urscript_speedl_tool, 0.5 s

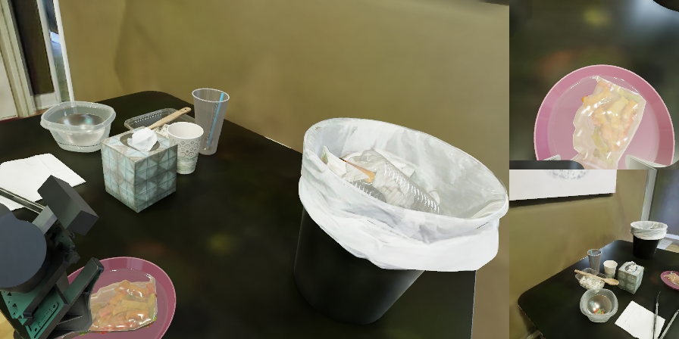R -191 431 267, 49 74 45, 72 -6 -69, 74. Camera 474, 8 53 84, 99 -15 0

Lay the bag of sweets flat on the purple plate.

speedl(in_tool([0.072, 0.009, -0.079, -0.02, 0.01, -0.02]), a=5)
rq_move(0)
